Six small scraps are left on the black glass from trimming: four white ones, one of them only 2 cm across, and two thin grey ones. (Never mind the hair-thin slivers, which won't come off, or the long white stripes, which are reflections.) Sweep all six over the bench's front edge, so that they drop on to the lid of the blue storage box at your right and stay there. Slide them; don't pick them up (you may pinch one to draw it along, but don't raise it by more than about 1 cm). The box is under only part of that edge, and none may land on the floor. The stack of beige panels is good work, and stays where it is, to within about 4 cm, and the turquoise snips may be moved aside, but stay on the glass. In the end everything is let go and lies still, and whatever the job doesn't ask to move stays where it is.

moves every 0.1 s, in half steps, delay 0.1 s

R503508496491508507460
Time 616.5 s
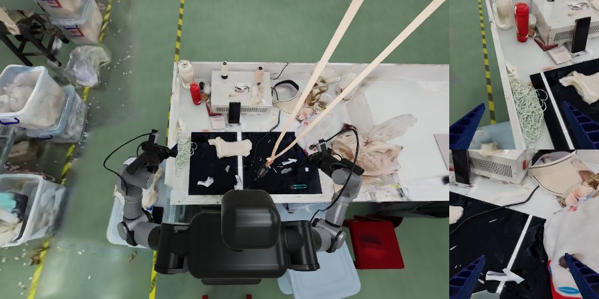C570 R615762347470559575593500538104e616738239 L430734346520559578597499476103e405734247

R507516491482514515460
R509518491478516515460
R511520490476520517475
R511520490476520517487
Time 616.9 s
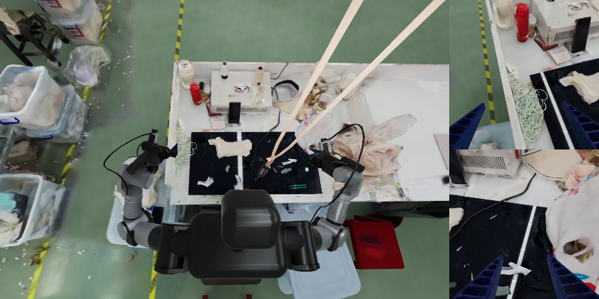C570 R617766345471567568596517524049e617736241 L430734346520559578597499476103e405734247

R511520490478520515500
R511520490478522515500
R509522489476522515500
R509520491478522513500
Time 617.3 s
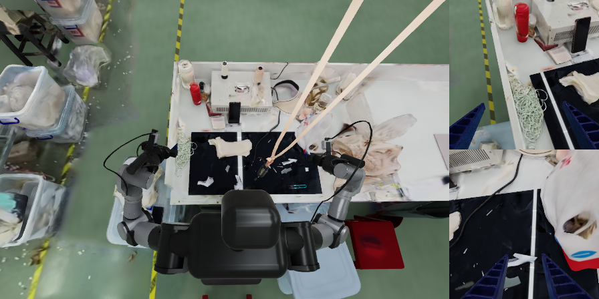C570 R619771343473575561595531504046e618734245 L430734346520559578597499476103e405734247

R511520490478524513500
R511520490478524513500
R511520490478524513500
R509520489477524511500
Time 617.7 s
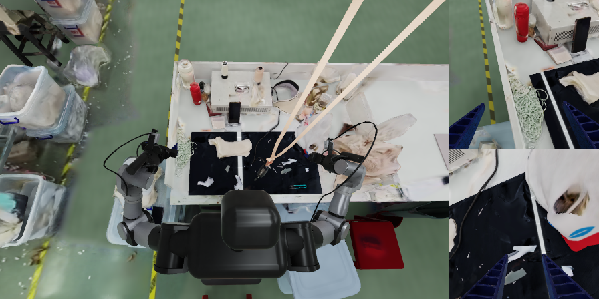C570 R621775340475582552590540481046e618733249 L430734346520559578597499476103e405734247

R511520488477526511500
R511520490479526511500
R511520490479526509500e512480513
R511520488477526509500e514478512
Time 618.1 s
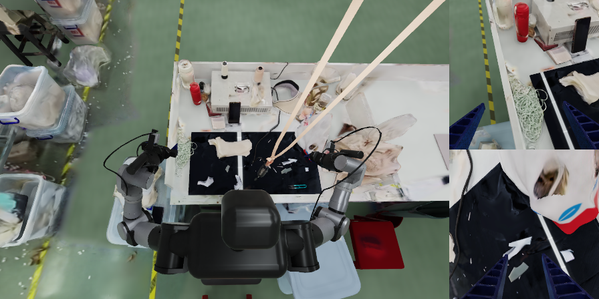C570 R623779338478587543580542457046e619731253 L430734346520559578597499476103e405734247

R513522488479526507500
R511522488479528507500
R509520489479528507500
R509518491478528505500
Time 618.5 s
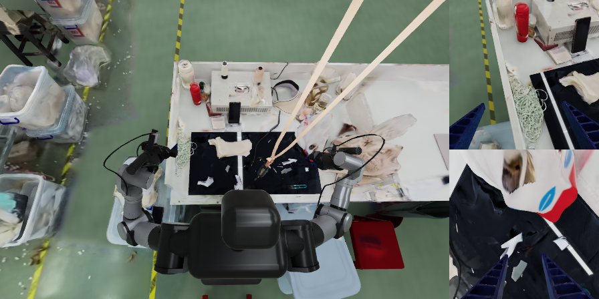C570 R625784335480592533566537435046e620728256 L430734346520559578597499476103e405734247

R511520490478528505500e508480515
R511520490480530505500e510478513
R514522486480530503500
R511520488480528501500
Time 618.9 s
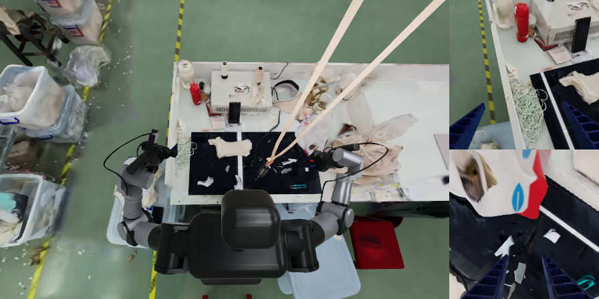C570 R627789333483596523548528417046e620725260 L430734346520559578597499476103e405734247

R511518488480530501500
R509520489480530501500
R509522489480530501500
R501512496490516501500e504486512
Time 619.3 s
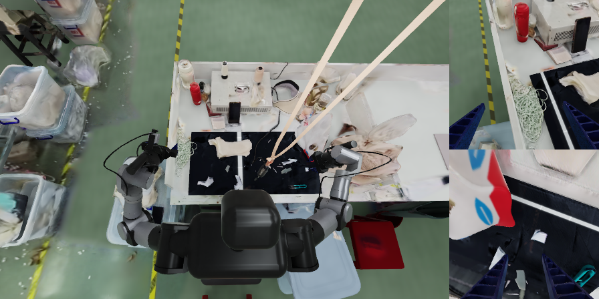C570 R630793330487598511528515405046e619724264 L430734346520559578597499476103e405734247

R501510496492514501500e507486507
R513514488488520498500
R507514493488518498500
R502506498494510499500
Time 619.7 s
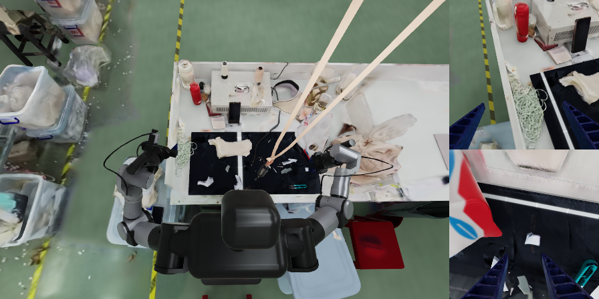C570 R631795329488599506516508402046e619722267 L430734346520559578597499476103e405734247

R500506498494508499500
R503510494492512499500
R501510496492514499500
R503510494492514499500e499488510
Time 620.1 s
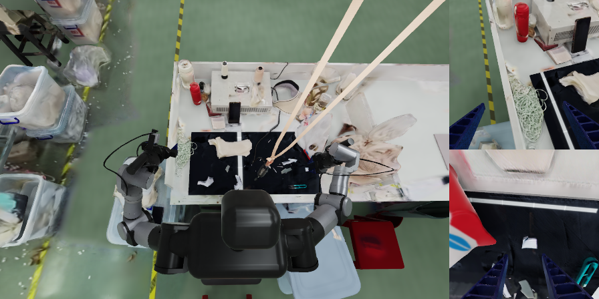C570 R632797328489599502507503400046e618721269 L430734346520559578597499476103e405734247

R502506498494510499500e503486508
R508502497496504499500
hold
hold
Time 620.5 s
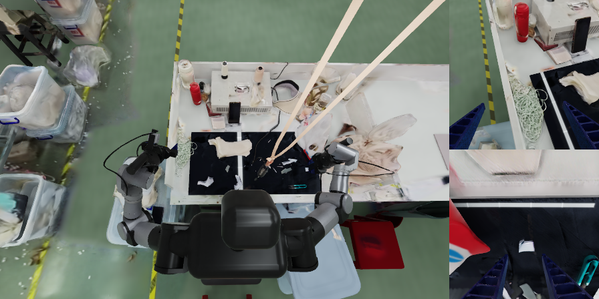C570 R632798327489599499503499400046e618720270 L430734346520559578597499476103e405734247

hold
hold
R498502500502500498493
R498508498502500500493
R497512494
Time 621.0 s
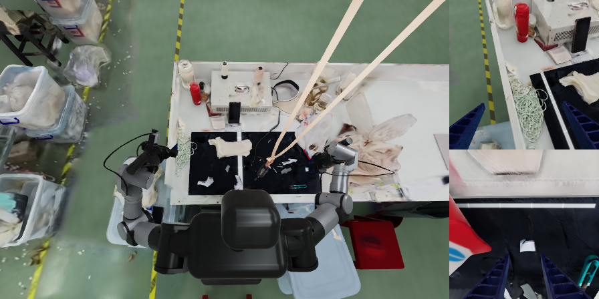C570 R632798327490599500503500400039e618720270 L430734346520559578597499476103e405734247

R496510497
R494512497
R496512497
R495514495
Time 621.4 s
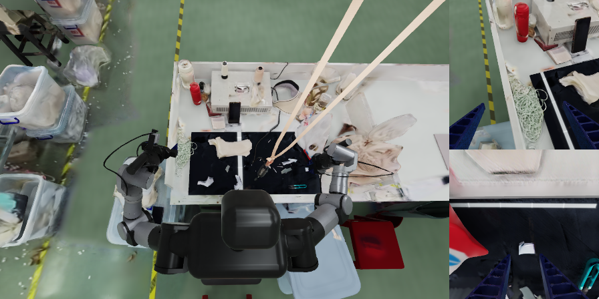C570 R631800327489599500503501400039e618721269 L430734346520559578597499476103e405734247

R496510497
R497512496
R499514496
R497516496
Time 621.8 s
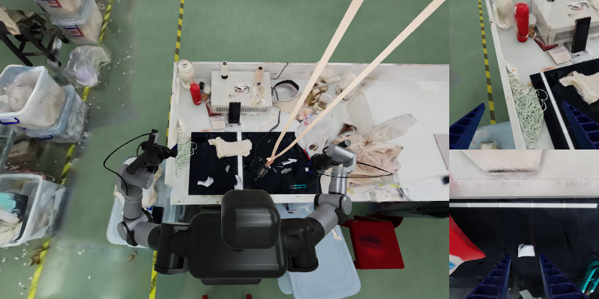C570 R631802327489599501503501400039e618721269 L430734346520559578597499476103e405734247

R497514496
R498510498e503494504
R500508500e503494504
R500500500
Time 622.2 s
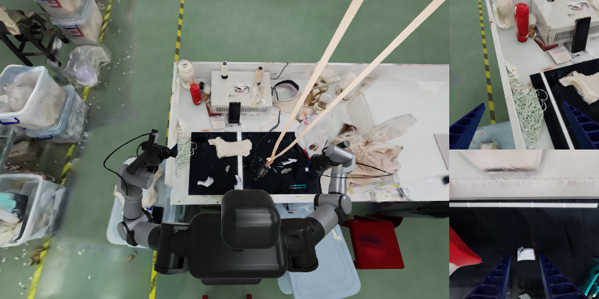C570 R631803327489599501503501400039e618721269 L430734346520559578597499476103e405734247

hold
hold
hold
R500502500500500500473
